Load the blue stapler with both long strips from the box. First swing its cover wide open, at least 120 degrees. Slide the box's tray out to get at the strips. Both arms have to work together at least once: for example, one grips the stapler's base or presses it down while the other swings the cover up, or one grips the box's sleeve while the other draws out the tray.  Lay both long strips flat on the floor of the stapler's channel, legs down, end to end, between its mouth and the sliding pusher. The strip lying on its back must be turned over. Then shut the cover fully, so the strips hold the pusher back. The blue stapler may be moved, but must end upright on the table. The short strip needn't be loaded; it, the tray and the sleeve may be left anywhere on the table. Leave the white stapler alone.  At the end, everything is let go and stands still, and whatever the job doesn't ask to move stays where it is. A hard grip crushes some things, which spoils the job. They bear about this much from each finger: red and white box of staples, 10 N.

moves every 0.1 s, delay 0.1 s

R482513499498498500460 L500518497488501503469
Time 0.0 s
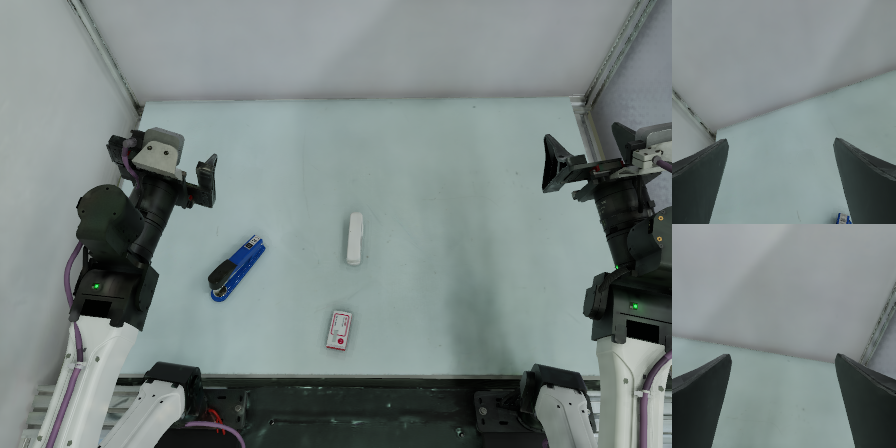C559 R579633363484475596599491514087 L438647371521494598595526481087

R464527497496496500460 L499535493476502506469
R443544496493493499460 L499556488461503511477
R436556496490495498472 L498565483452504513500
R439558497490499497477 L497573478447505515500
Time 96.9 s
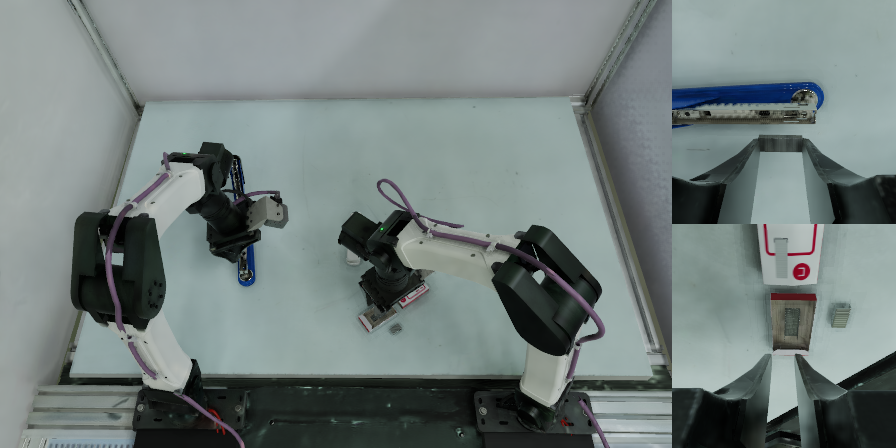C559 R512731339505600506557502418020 L442725365531595496514491401034

hold
R504502500500501500500 L503504501500498500500
R508505500 L506509502501496500500
R510510499 L507510501501496500500
R510514497500502500500 L507510503501496500500
R506513498 L507507506
R501510500 L507506506
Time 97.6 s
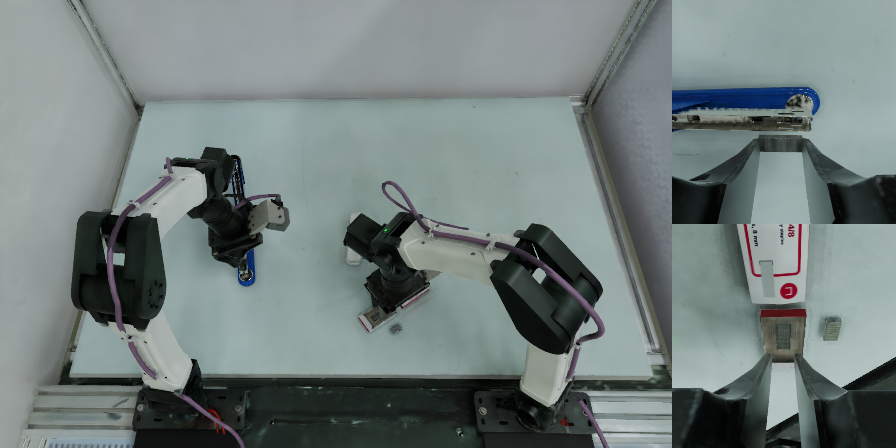C559 R515734338507600504555500417020 L442728364531595495517489402034

R499507501502500502500 L505507505
R499505500 L504506504
R501505499 L504506504
R501504499 L503505504
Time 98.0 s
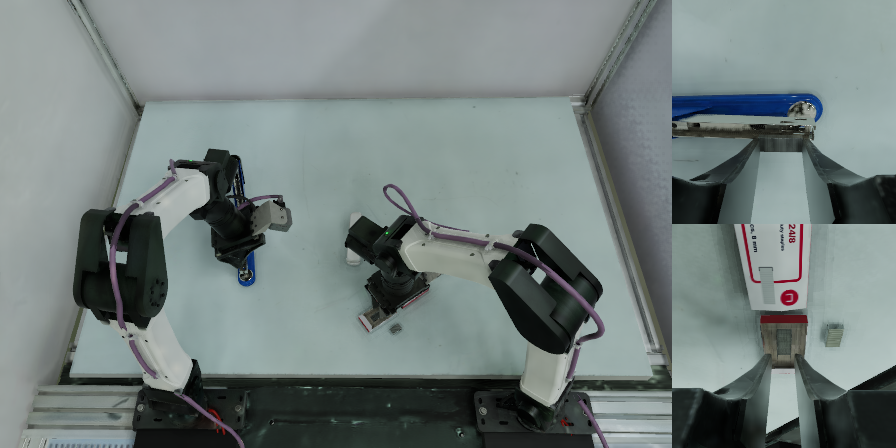C559 R515735339506600505555501417020 L443730364531595496518489402034

R501504499 L503503504
R501503499 L503502504
R501503499 L503501504
L503501504
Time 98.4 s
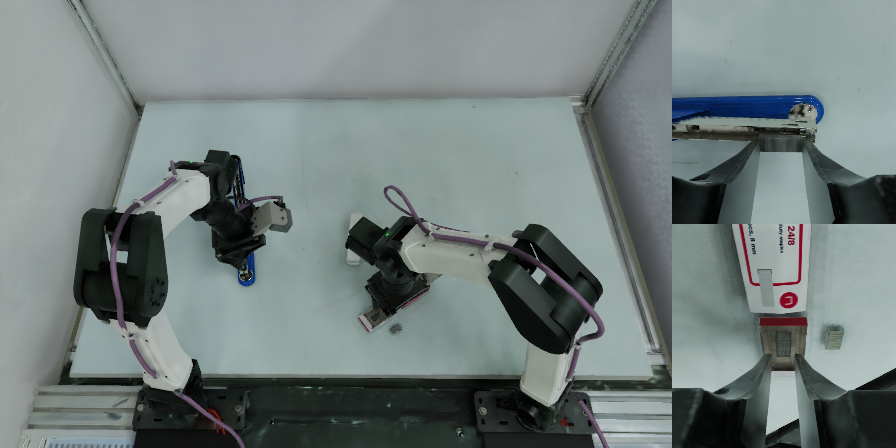C559 R515736338506600506555501417020 L443730364531595496519490402034

L503501504
L503501504
L503501504
L502501503
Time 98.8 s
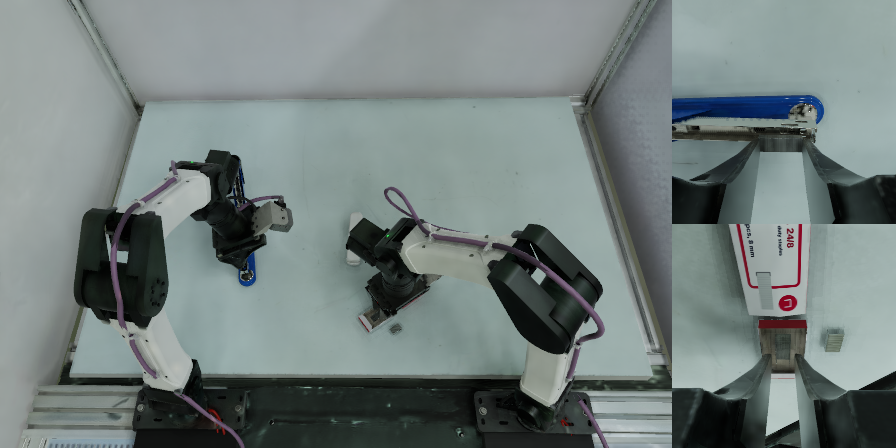C559 R515736338506600506555502417020 L444730364532595496519490402034

L501501503
L500501503
L499501502
L499501502
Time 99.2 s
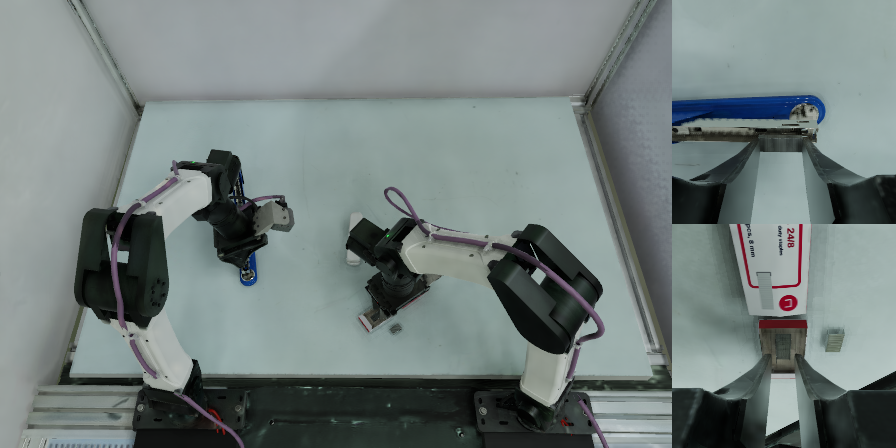C559 R515736338506600506555502417020 L444730365532595497519490402034

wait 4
R500501500 L499500500
R500503500 L499499500
R500505500 L501499499
R500507500 L503499499500502500500
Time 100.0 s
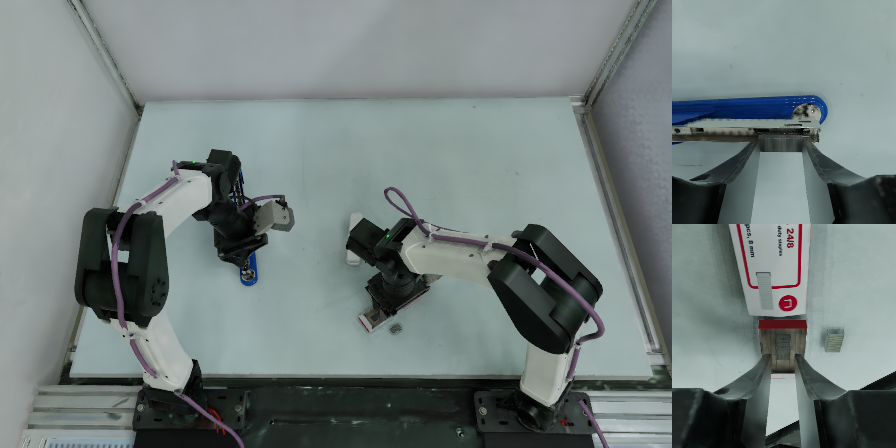C559 R515736338506600506555502417020 L444730365532595497519491402034

R500507501 L504499499
R499507501 L505499499
R499506501 L505499498
R499505501 L504499498
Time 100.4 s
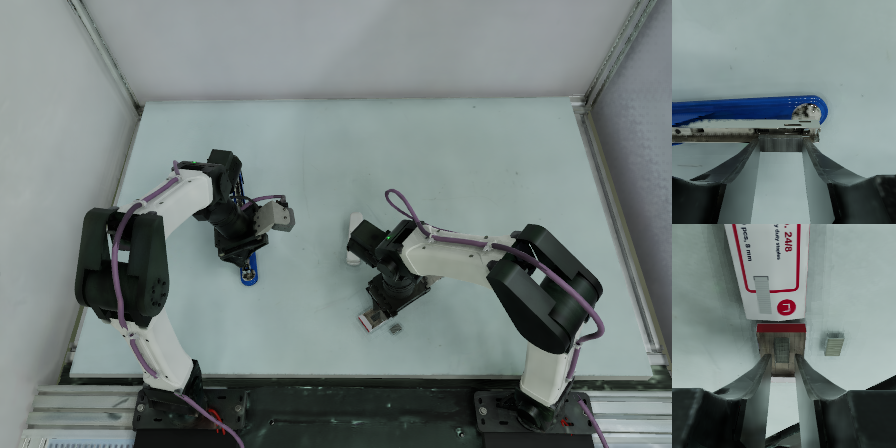C559 R515737338505600506555502417020 L445731365531595497518491402034

R500505500 L503499498
R500505500 L502499498
R500505500 L502499498
R500504500 L502499498
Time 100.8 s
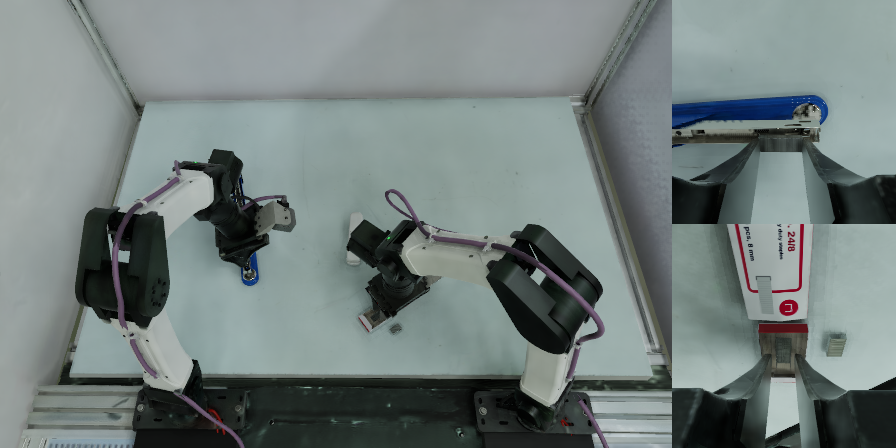C559 R515737338505600506555503417020 L445731365531595497518491402034

R501504500 L502499498
R501502500 L502499498
L501499498
L500499498
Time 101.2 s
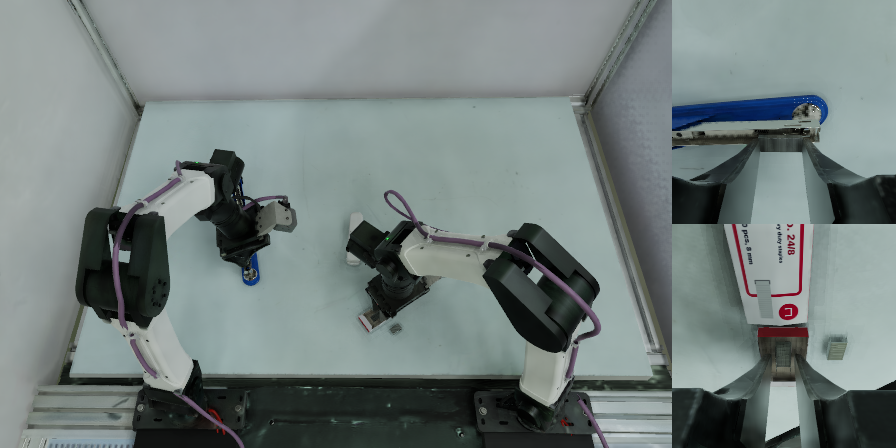C559 R515738338505600506555502416020 L445731365531595497517491402034

L500499498
L500499498
L500499498
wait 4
L500497499
L500494499
L502495502500496500500
L504495504500492500500
L504495504500492500500
L504495505501493500500
L502495505501495500500
L501495505501496500500
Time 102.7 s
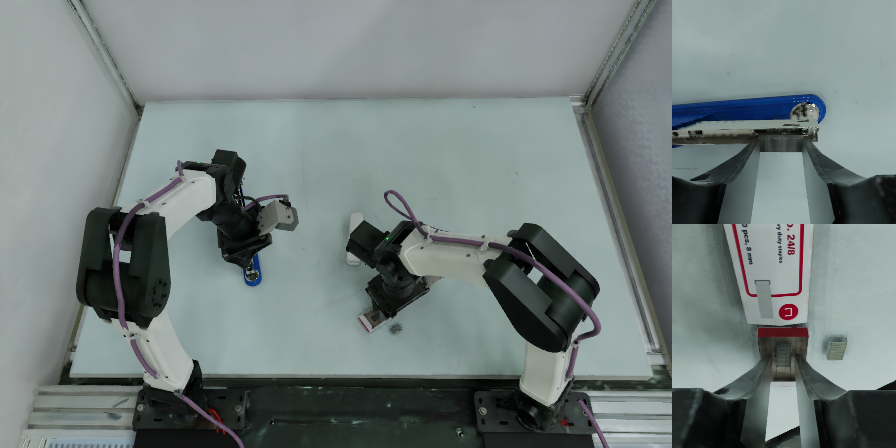C559 R515738338505600506555502416020 L446730364531595497521490403034

L501495505502497500500
L501495506
L501495506
L501495506
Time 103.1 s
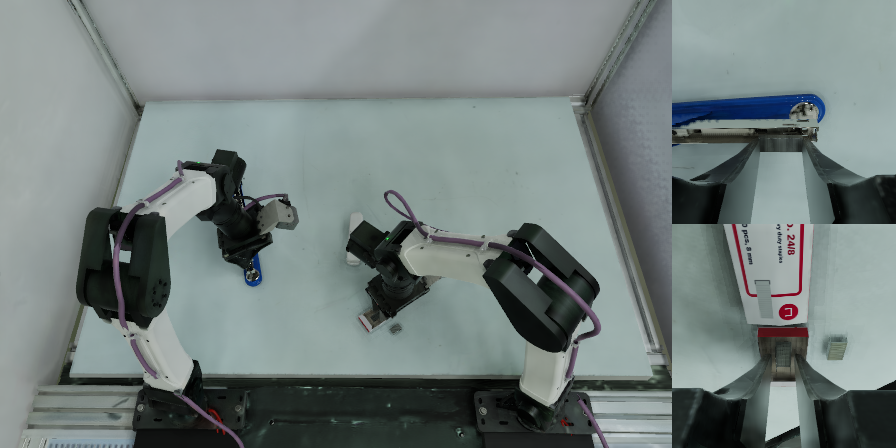C559 R515738338505600506555502416020 L446730364531595497524489403034

L501496506
L500496506
L499497505
L499497504
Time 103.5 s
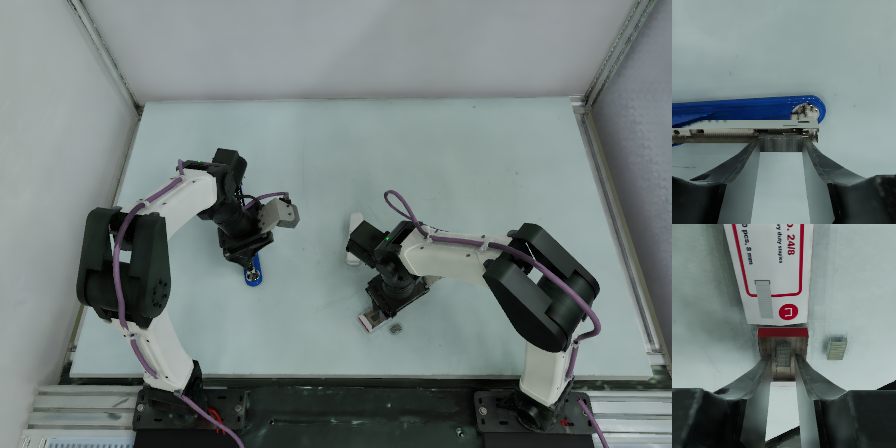C559 R515738338505600506555502416020 L447730365531595498524489404034

L499498503
L499498502
L499498502
L499498502
L499499502
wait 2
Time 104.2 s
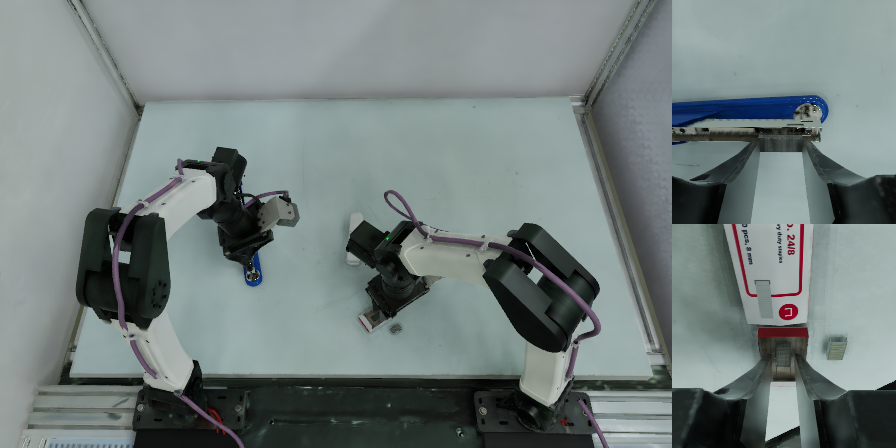C559 R515738338505600506555502416020 L447729366531595499524491403034

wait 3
L501500500499498500500
L503501501499496499500
L503501501499497499500
L502501501
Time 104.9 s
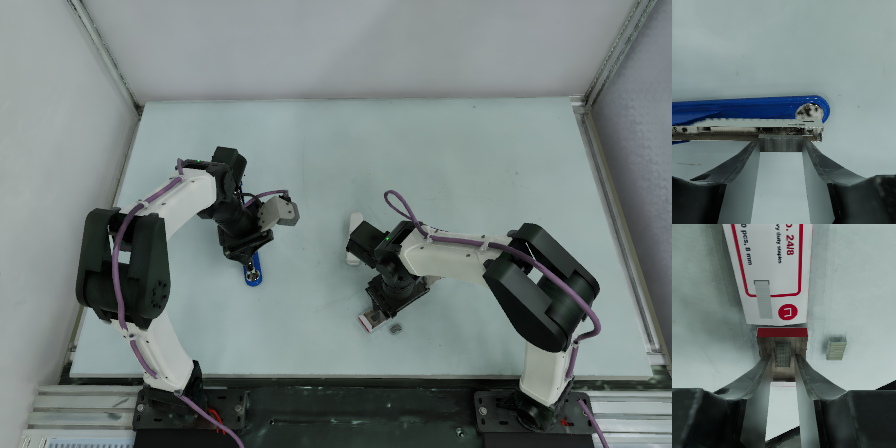C559 R515738338506600506555502416020 L447729366531595500525491404034

L502501501
L502501500
L502501500
L502502499
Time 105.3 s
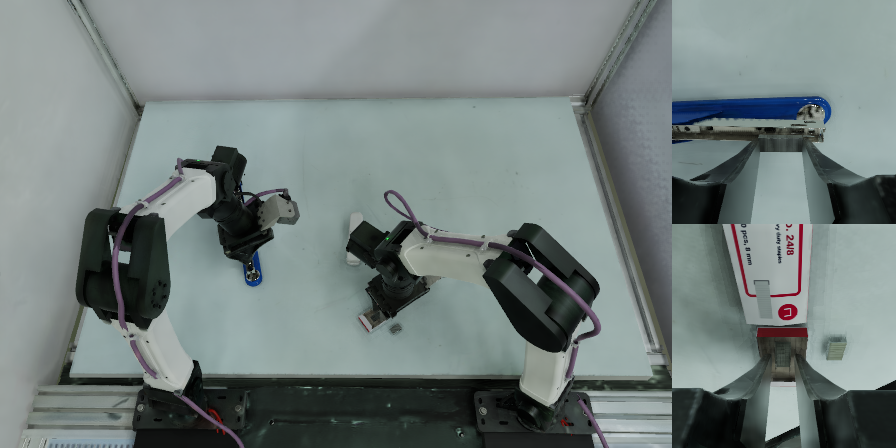C559 R515738338506600506555502416020 L447729366531595500526491404034

L502502499
L502502499
L502502499
L501502499
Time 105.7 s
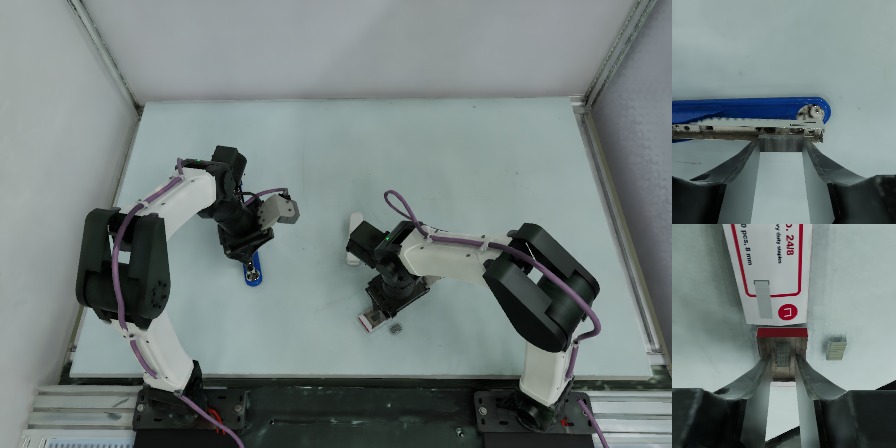C559 R515738338506600506555502416020 L447729366531595500527491404034

L501502499
L501502499
L501502499
L501502499
L501502500
hold
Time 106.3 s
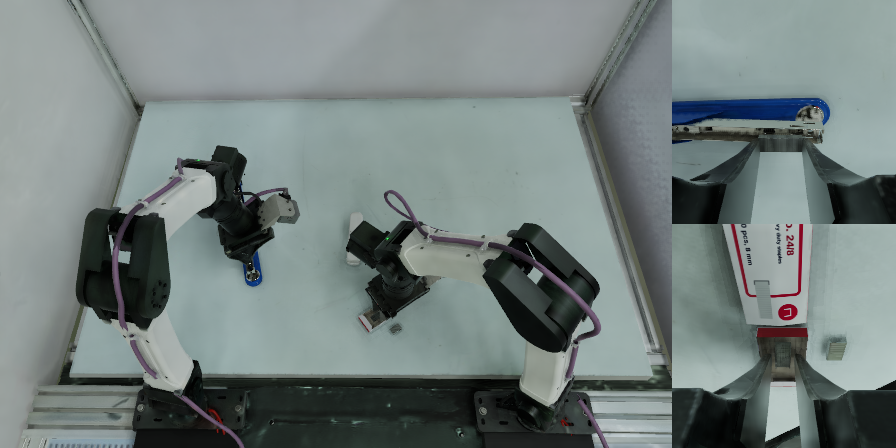C559 R515738338506600506555502416020 L447729366532595500527491404034

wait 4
L500500498
L501501497
L501502497
L500504496
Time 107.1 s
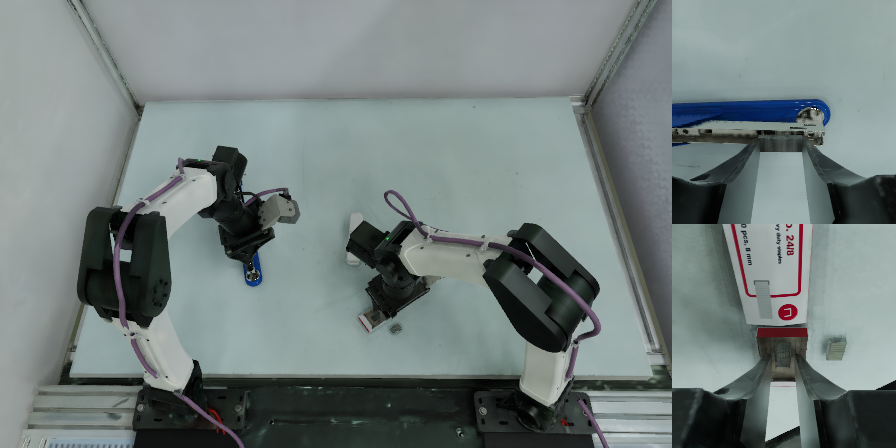C559 R515738338506600506555502416020 L447730366532595500527490404034

L500504495
L500505495
L500505493
L500505493
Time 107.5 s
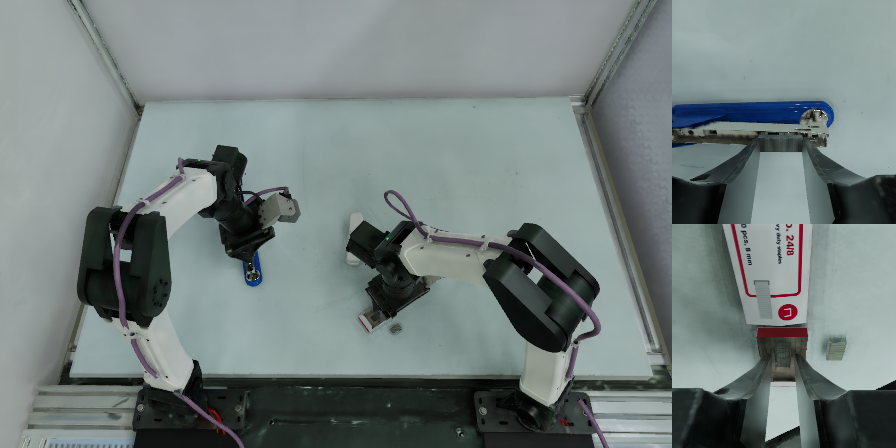C559 R515738338506600506555502416020 L447730367532595501527492404034

L500505492
L500505492
L499505491
L499503492
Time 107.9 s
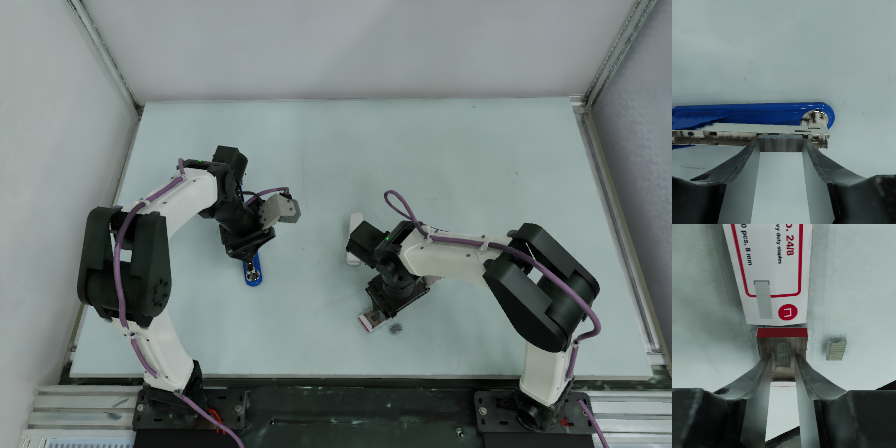C559 R515738338506600506555502416020 L447730367532595501527491404034

L499501496
L499500497
L499500497
L499500497
L499500497
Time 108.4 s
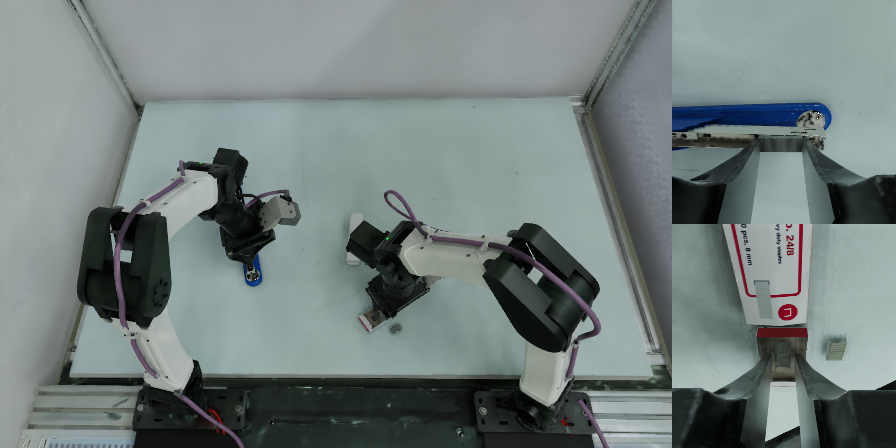C559 R515738338506600506555502416020 L448731366532595500527491404034

L499500497
L499500497
L499500497
L499500497
L500500498
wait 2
L501500498
L501500498
L501500498
hold
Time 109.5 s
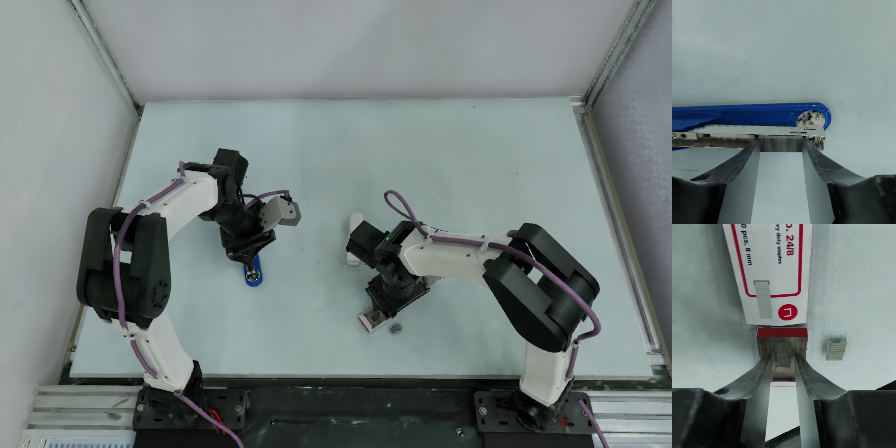C559 R515738338506600506555502416020 L448731366532595500527491404034

hold
hold
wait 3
R500500500500500500490 L500501499
R500500500500500500490 L500503499
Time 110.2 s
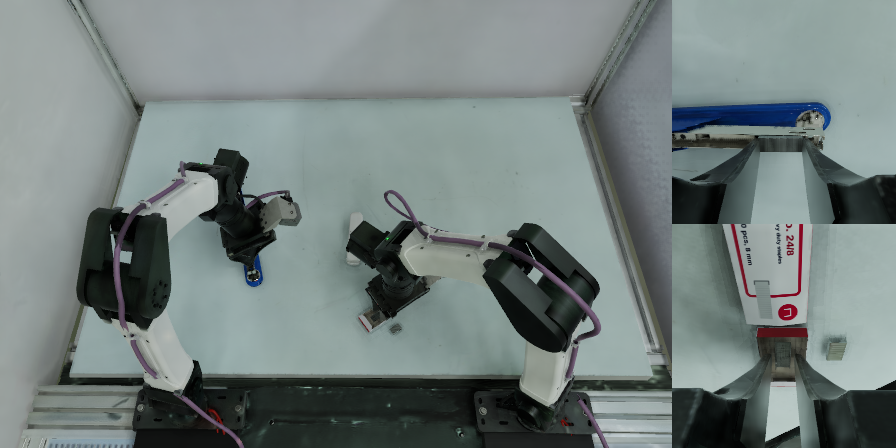C559 R515738338506600506555502416018 L448731366532595500527491404034

R499500500500500500492 L500503500500500501514
L500502500
R500496500 L499502501501500501507
R500493501 L498501505
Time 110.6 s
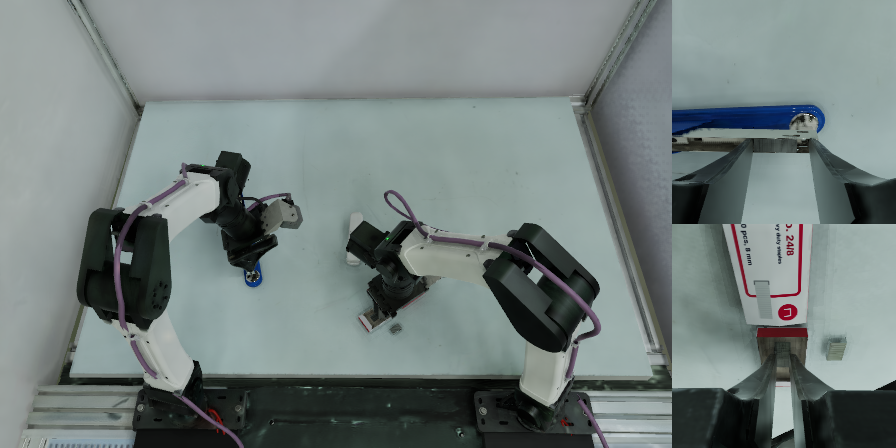C559 R515738338506600506555502416011 L448731364532595499527490404046

R500488501 L498500506
R499483501 L498500507
R497479502 L498497506
R497475502 L498494506
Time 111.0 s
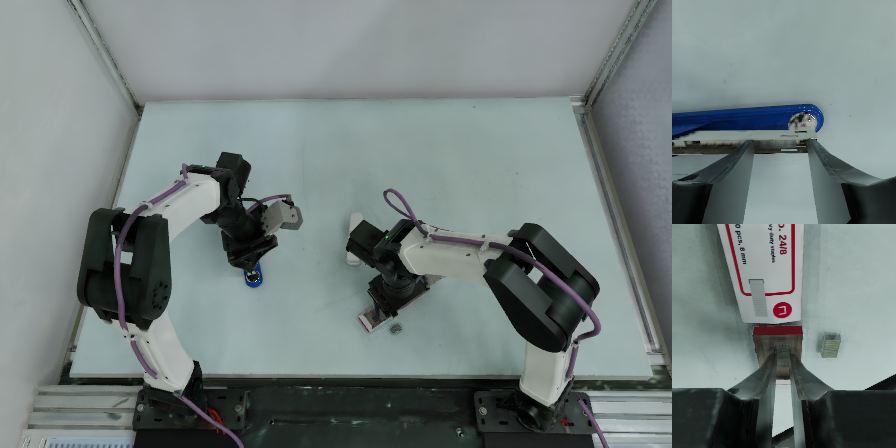C559 R515737338507600505555500416011 L448731364532595498527489404044

R497464503505497503500 L498488506
R496454505508494504500 L498483506
R493450512519483506500 L499475507
R491452517529474508500 L499466508
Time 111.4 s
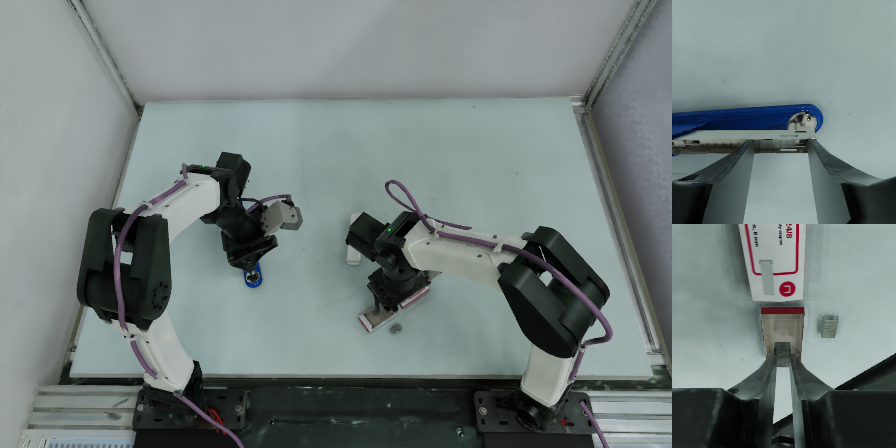C559 R515730339506600508556504417011 L448731363531595497527489404044

R488460521538463508500 L503454510502498496500
R485467524544457509500 L507445509500496493500
R482471530548455509500 L518446505491487482500
R477469535551454511500 L529450498482478472500
